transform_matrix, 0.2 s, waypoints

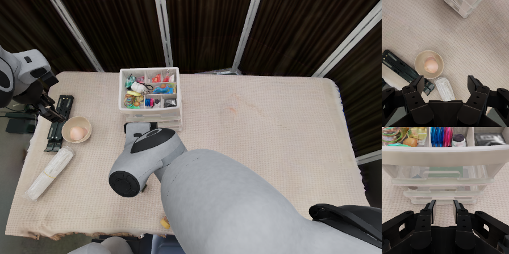R 427 134 153, 64 4 -77, 6 -100 0, 28. L 439 408 287, 0 0 -100, -74 -67 0, 68. Camera 176 -26 847, 37 3 -93, 4 -100 -1
right matrix: 0.766 0.060 0.640 0.427 0.046 -0.998 0.038 0.134 0.641 0.000 -0.768 0.153; gripper: 0.028
left matrix: 0.671 -0.741 0.001 0.439 -0.741 -0.671 0.001 0.408 0.000 -0.001 -1.000 0.287; gripper: 0.068

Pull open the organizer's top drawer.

right matrix: 0.766 0.059 0.640 0.430 0.045 -0.998 0.038 0.134 0.641 0.000 -0.768 0.151
left matrix: 0.671 -0.742 0.000 0.439 -0.742 -0.671 0.002 0.408 -0.002 -0.001 -1.000 0.287
